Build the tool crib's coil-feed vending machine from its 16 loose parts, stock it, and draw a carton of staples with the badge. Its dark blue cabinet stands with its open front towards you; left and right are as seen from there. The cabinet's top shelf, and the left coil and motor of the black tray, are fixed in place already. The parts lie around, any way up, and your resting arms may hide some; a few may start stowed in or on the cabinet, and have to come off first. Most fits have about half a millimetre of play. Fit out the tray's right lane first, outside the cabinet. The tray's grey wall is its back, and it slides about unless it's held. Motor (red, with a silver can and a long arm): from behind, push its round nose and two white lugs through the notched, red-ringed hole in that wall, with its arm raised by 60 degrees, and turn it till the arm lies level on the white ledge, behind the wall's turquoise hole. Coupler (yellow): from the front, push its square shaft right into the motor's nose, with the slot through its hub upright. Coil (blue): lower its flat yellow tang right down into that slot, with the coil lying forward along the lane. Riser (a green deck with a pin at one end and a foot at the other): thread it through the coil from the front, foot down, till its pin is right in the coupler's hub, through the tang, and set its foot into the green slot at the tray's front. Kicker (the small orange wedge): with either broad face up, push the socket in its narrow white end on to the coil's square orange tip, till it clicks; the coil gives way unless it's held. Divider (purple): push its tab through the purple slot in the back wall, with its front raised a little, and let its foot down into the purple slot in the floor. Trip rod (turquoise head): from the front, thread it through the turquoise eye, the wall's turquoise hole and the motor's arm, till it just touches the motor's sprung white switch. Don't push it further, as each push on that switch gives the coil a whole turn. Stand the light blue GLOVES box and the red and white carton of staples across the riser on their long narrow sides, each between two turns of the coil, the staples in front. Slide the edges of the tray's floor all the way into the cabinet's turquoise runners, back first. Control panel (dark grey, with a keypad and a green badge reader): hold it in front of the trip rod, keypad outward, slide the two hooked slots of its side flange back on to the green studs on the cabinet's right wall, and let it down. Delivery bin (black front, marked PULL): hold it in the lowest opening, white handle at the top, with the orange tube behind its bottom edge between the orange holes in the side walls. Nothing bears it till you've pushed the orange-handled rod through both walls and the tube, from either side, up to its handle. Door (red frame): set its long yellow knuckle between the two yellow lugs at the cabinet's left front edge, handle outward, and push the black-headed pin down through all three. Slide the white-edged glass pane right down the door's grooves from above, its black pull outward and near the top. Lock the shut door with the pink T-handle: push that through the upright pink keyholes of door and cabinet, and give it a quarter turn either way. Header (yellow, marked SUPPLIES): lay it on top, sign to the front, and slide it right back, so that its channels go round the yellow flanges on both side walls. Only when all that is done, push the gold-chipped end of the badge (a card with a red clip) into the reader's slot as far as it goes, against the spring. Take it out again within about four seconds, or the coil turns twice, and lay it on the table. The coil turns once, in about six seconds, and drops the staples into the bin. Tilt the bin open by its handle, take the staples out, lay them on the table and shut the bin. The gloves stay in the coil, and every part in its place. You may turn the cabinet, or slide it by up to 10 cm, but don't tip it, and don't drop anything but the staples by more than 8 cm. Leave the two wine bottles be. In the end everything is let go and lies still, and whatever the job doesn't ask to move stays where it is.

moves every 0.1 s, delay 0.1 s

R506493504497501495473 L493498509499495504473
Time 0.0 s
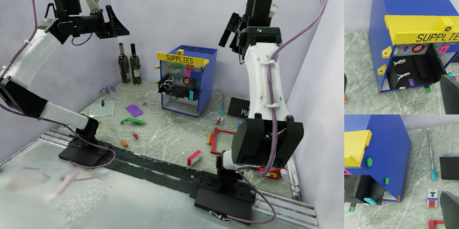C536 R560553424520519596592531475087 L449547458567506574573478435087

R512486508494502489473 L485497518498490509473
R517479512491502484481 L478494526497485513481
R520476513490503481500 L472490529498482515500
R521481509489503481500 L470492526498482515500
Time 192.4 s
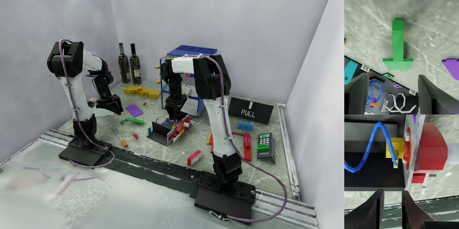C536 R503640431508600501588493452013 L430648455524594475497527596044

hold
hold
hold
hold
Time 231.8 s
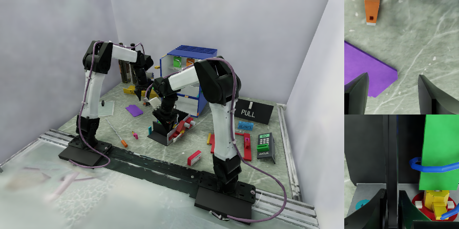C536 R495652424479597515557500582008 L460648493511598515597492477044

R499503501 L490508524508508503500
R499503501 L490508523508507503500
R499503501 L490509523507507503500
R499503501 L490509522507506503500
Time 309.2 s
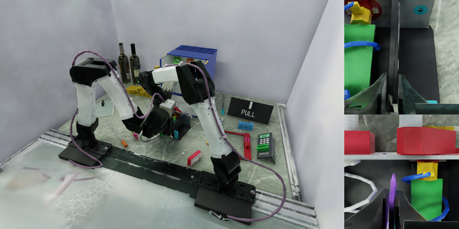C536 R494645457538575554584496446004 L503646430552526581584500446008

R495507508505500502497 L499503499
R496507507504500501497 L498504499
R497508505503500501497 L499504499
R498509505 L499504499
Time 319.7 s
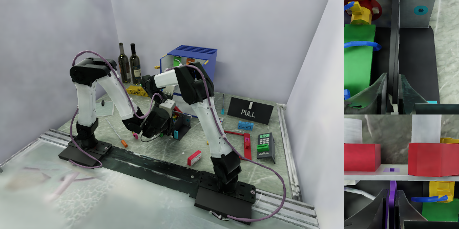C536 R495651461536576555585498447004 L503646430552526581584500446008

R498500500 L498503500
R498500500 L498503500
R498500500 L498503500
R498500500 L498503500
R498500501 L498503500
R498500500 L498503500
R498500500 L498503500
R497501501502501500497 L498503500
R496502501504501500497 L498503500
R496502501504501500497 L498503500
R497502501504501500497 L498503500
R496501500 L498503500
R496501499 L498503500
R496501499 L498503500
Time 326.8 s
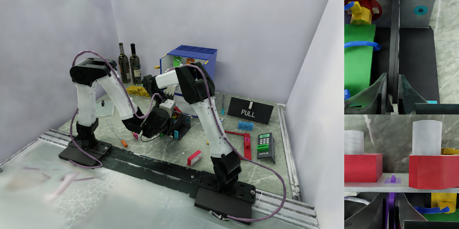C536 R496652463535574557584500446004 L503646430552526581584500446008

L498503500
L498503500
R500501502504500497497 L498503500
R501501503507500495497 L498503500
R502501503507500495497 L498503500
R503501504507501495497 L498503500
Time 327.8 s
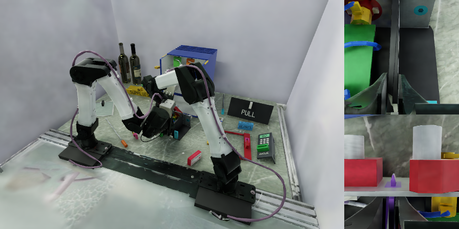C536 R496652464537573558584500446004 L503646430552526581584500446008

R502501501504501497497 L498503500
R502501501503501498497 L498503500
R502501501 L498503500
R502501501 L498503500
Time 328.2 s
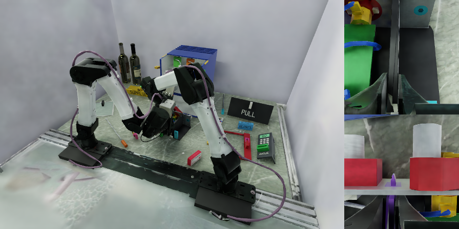C536 R496652463539570560584499446004 L503646430552526581584500446008

R502501501 L498503500
L498503500
L498503500
L498503500
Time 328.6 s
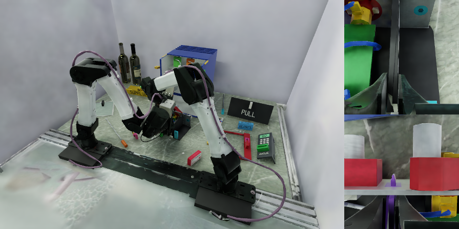C536 R496652464539569561584499446004 L503646430552526581584500446008

L498503500
R499501500500500501514 L498503500
R499501500500500501510 L498503500
R499501500500500501508 L498503500
R503501497 L498503500
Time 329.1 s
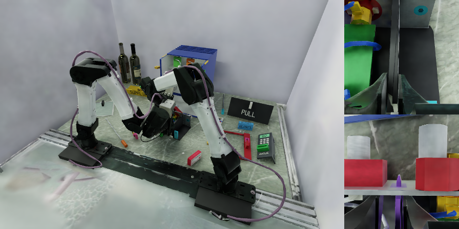C536 R495652464539568562584501447014 L503646430552526581584500446008

R503501497 L498503500
R503501497 L498503500
R503501497 L498503500
R503501497 L498503500
R502501497 L498503500
R502501497 L498503500
R502501497 L498503500
R502501497 L498503500
R502501497 L498503500
R502501497 L498503500
R501500498 L498503500
L498503500
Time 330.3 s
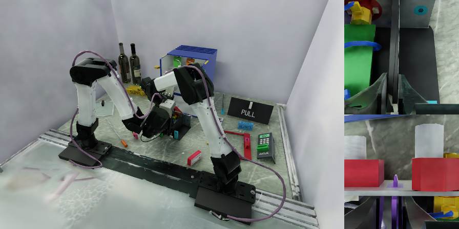C536 R496652464539569561584500446013 L503646430552526581584500446008

L498503500
R498499500 L498503500
R498499500 L498503500
R498499500 L498503500
R498499500 L498503500
R498499500 L498503500
R498499500 L498503500
R498499500 L498503500
R498499500 L498503500
R498499500 L498503500
R498499500 L498503500
R498499500 L498503500
R498499500 L498503500
R498499500 L498503500
R498499500 L498503500
R494491494 L498503500
R491482488 L498503500
R489475484499499501500 L498503500
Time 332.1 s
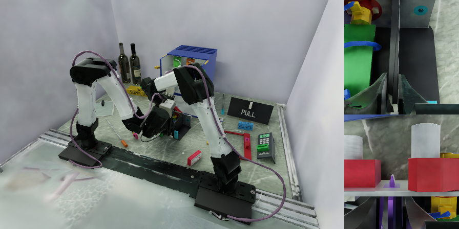C536 R496652463540569560584499446013 L503646430552526581584500446008

R486469481 L498503500
R492472487493496501500 L498503500
R501477493486493501500 L498503500
R511484498480491501500 L498503500
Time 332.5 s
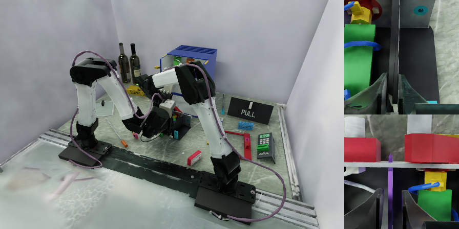C536 R494646459538571559585498448013 L503646430552526581584500446008

R519490498476489499500 L498503500
R526497497473488499487 L498503500
R527503494471486498487 L498503500
R527511492470485500494 L498503500
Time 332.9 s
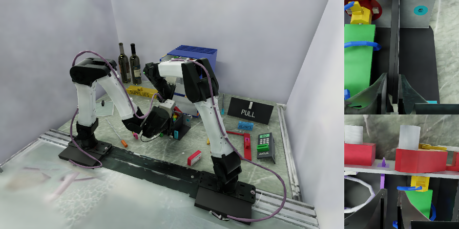C536 R499638461531581550589494454004 L503646430552526581584500446008

R525517490471486501500 L498503500
R521517489475488501500 L498503500
R516513492480492503500 L498503500
R510510495485494504500 L498503500
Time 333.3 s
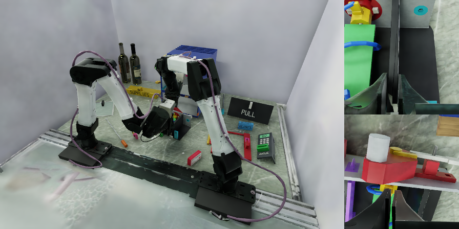C536 R507638460526590534593487465000 L503646430552526581584500446008

R507509498488496505500 L498503500
R508510500489497504500 L498503500
R511510501490499504500 L498503500
R514510503491501503500 L498503500
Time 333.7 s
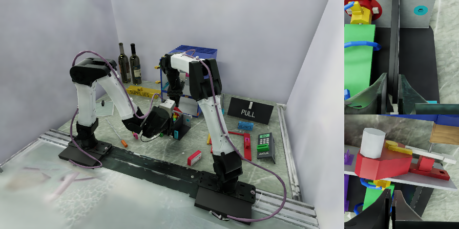C536 R508638460520594528595489470000 L503646430552526581584500446008

R515510502491502503500 L498503500
R515509502492502502500 L498503500
R507510501493501501500 L498503500
R500512498494499500500 L498503500
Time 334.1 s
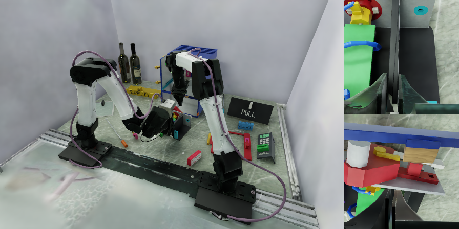C536 R513637461517596523594491467000 L503646430552526581584500446008

R498512498495498500500 L498503500
R497512499495498500500 L498503500
R497512499495498500500 L498503500
R498511499496498500500 L498503500
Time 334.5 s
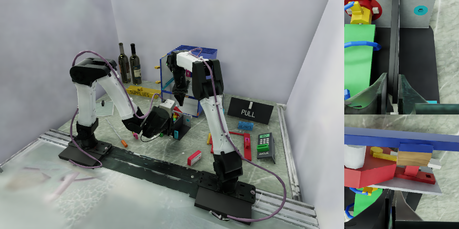C536 R513638461517596521594491468000 L503646430552526581584500446008

R499507499 L498503500
L498503500
L498503500
L498503500
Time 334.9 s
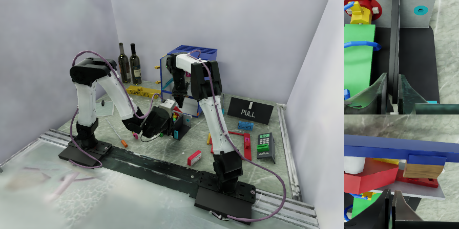C536 R513640461517597518595489469000 L503646430552526581584500446008

L498503500
R499503501500501499500 L498503500
R498507500500501498500 L498503500
R498511500499501497500 L498503500
R497514500499501496500 L498503500
R496516500499501495500 L498503500
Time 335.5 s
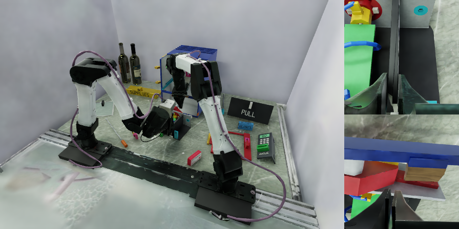C536 R513642461517597517595489470000 L503646430552526581584500446008

R496514501500501495500 L498503500
R497510502501501495500 L498503500
R499507502504502499500 L498503500
R501506502507502503500 L498503500
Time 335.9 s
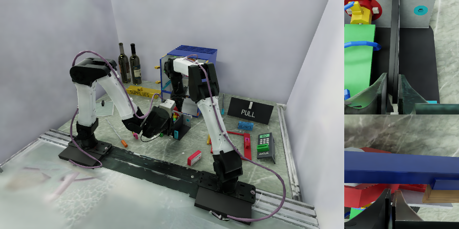C536 R512646460519597514595485471000 L503646430552526581584500446008

R502507501509502507500 L498503500
R500504504512502511500 L498503500
R496501505509502511500 L498503500
R494500504506501508500 L498503500
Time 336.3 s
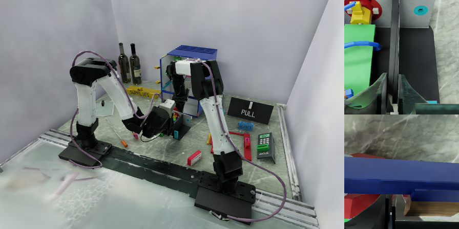C536 R514649459517596520595489470000 L503646430552526581584500446008

R494500504504500506500 L498503500
R494500504504500505500 L498503500
R495500505504501504500 L498503500
R494500504504501504500 L498503500
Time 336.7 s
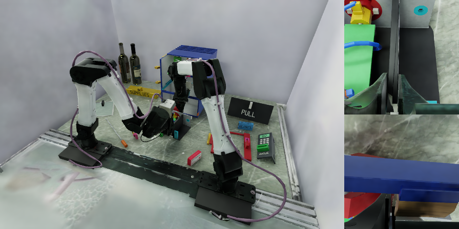C536 R514649459515597521595492470000 L503646430552526581584500446008

R494500504503501504500 L498503500
R495500504503501504500 L498503500
R496499505502501503500 L498503500
R496500505 L498503500
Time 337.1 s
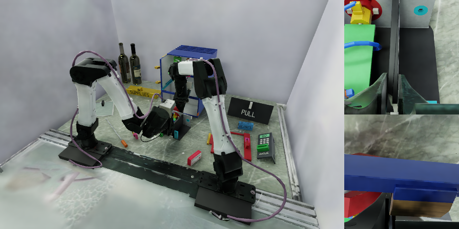C536 R514649459513597522595494469000 L503646430552526581584500446008

R496500505 L498503500
R496492505 L498503500
R496485505 L498503500
R496477505 L498503500
R496470504 L498503500
R500475501 L498503500
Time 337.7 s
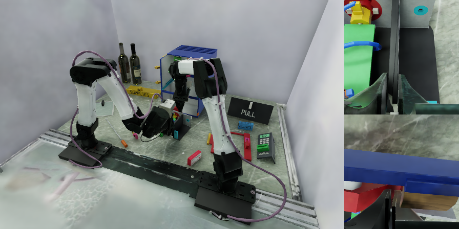C536 R512646461509597524595499469000 L503646430552526581584500446008

R505485494498501496500 L498503500
R507492490496501495500 L498503500
R508494490496501495500 L498503500
R507493492497501495500 L498503500
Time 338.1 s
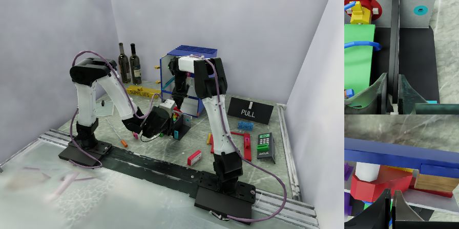C536 R511643462507596526595501469000 L503646430552526581584500446008

R507493493497501495500 L498503500
R507494494498501496500 L498503500
R506497494498500496500 L498503500
R506501494498500496500 L498503500
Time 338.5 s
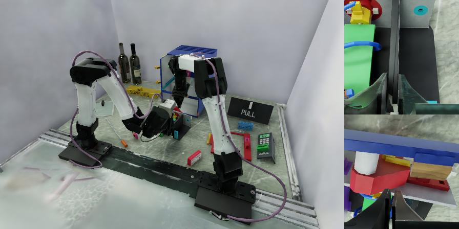C536 R511641461508596525595500469000 L503646430552526581584500446008

R504501496498500497500 L498503500
R502501499 L498503500
L498503500
R499501502 L498503500
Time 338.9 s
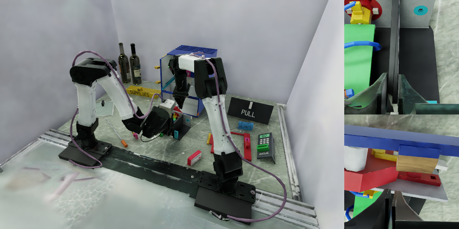C536 R513641460511597523595497468000 L503646430552526581584500446008

R498502501 L498503500
R498502501 L498503500
R499502501 L498503500
R499502501 L498503500
R500502501 L498503500
R500502501 L498503500
R500502501 L498503500
L498503500
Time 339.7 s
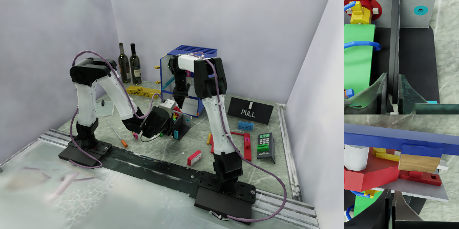C536 R513641460511597523595496469000 L503646430552526581584500446008

L498503500
L498503500
R492502499501492503527 L498503500
R484504496501485506527 L498503500
R476496496505480509523 L498503500
R469485496509479511500 L498503500
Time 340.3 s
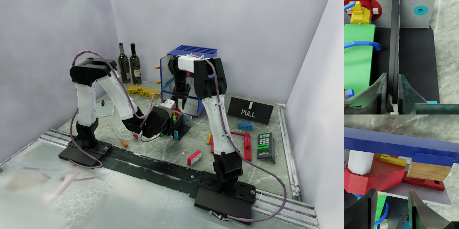C536 R511643460509597524596498474026 L503646430552526581584500446008

R467462501517481514500 L498503500
R465444508524484516500 L498503500
R471433510527487517500 L498503500
R476430513528489517500 L498503500
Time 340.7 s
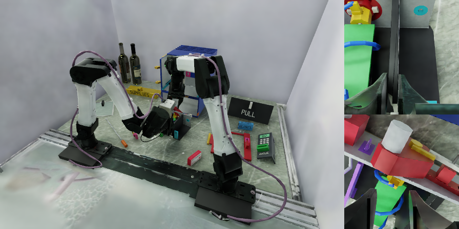C536 R503637460495594535599509489027 L503646430552525581584500446008

R488433515528491515500 L498503500
R498436516528493513500 L498503500
R510437518529494511500 L498503500
R519433520530496510500 L498503500
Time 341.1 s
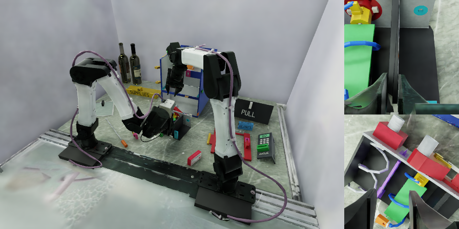C536 R500620463481581556597522500027 L503646430552525581584500446008

R528431522532498509500 L498503500
R532429521533498508500 L498503500
R534432517533498506500 L498503500
R535434516534498505500 L498503500
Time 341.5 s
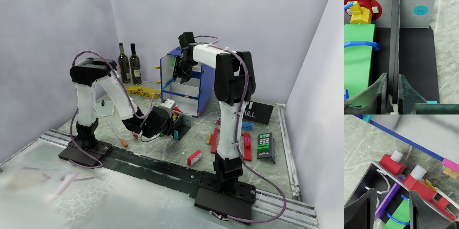C536 R509604468477563574596529505027 L503646430552525581584500446008

R542437513534500502500 L498503500
R548438511534502500500 L498503500
R549445508531504498500 L498503500
R548450507528505496500 L498503500
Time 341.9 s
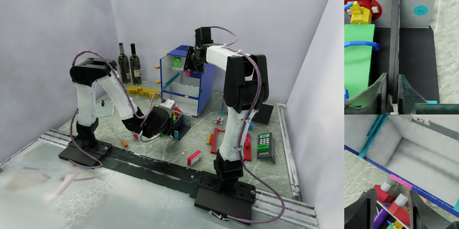C536 R522591471478542588595529510027 L503646430552525581584500446008

R549456507526507495500 L498503500
R533467503519504495500 L498503500
R541476503517508494500 L498503500
R555481504517513492500 L498503500
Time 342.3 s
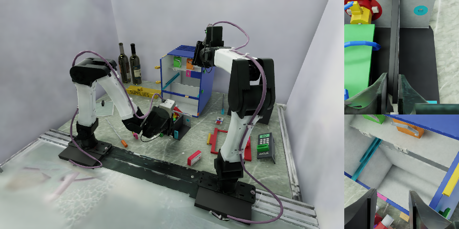C536 R530584472480528594595527512027 L503646430552525581584500446008

R568484504517517490500 L498503500
R572497505514518488500 L498503500
R569510507510518488500 L498503500
R562523506506517488500 L498503500
